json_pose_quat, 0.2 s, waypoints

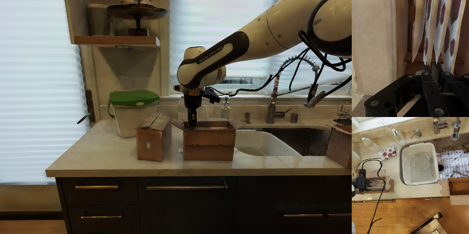R 671 -32 122, 8 -5 -100, -84 53 -10, 11. Camera 53 462 434, 79 -53 -30, -55 -83 0
{"arm": {"position": [0.671, -0.032, 0.122], "rotation": [0.023, -0.482, 0.875, -0.044], "gripper": 0.011}}

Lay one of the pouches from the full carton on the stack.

{"arm": {"position": [0.675, -0.030, 0.121], "rotation": [0.021, -0.473, 0.880, -0.042], "gripper": 0.000}}
